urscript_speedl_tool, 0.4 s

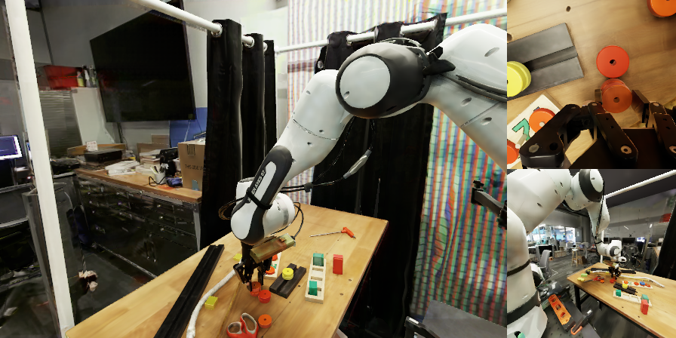R -19 527 673, 1 100 -1, -80 0 -60, 36. Camera 561, -1 22 97, 100 5 0

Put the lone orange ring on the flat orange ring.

speedl(in_tool([0.000, 0.000, -0.001, 0.00, 0.00, 0.00]), a=5)
rq_move(74)
